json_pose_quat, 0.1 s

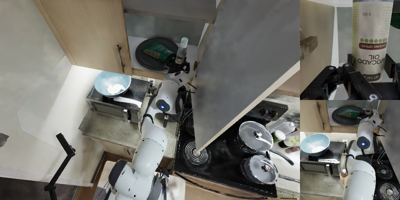R 650 -154 742, 99 -16 0, 16 99 0, 52. Camera -28 -106 1320, 53 10 -84, 19 -98 0
{"arm": {"position": [0.650, -0.154, 0.742], "rotation": [0.703, 0.056, 0.706, -0.059], "gripper": 0.052}}

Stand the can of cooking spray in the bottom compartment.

{"arm": {"position": [0.649, -0.154, 0.741], "rotation": [0.704, 0.056, 0.706, -0.059], "gripper": 0.072}}
